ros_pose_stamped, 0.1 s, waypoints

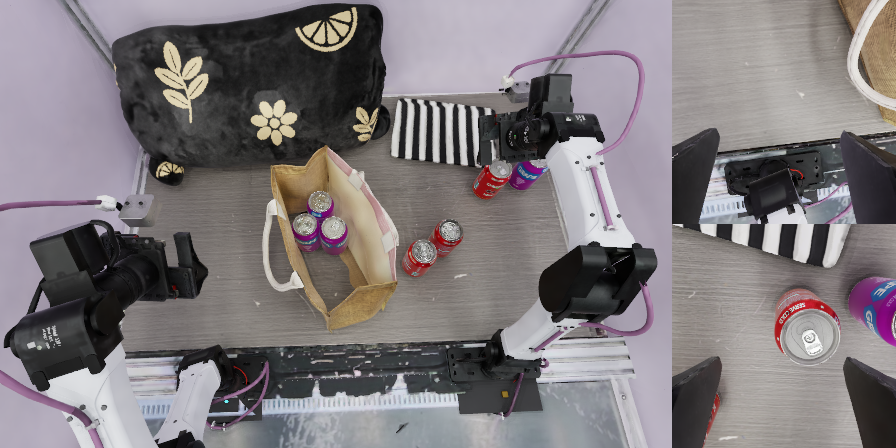R 435 -342 180, 52 1 -86, 6 -100 3, 85. L 170 307 298, 62 -15 -77, -9 -99 12, 85. Camera -1 36 910, 37 0 -93, -4 -100 -2
right_pose: {position: {x: 0.4350, y: -0.3419, z: 0.1800}, orientation: {x: 0.963, y: 0.034, z: 0.268, w: 0.004}}
right_gripper: {position: 0.0853}
left_pose: {position: {x: 0.1704, y: 0.3071, z: 0.2983}, orientation: {x: 0.940, y: -0.025, z: 0.332, w: 0.071}}
left_gripper: {position: 0.0855}

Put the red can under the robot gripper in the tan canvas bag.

right_pose: {position: {x: 0.4381, y: -0.3688, z: 0.1504}, orientation: {x: 0.968, y: 0.056, z: 0.244, w: -0.016}}
right_gripper: {position: 0.0855}
left_pose: {position: {x: 0.1713, y: 0.3075, z: 0.2990}, orientation: {x: 0.939, y: -0.025, z: 0.334, w: 0.072}}
left_gripper: {position: 0.0856}
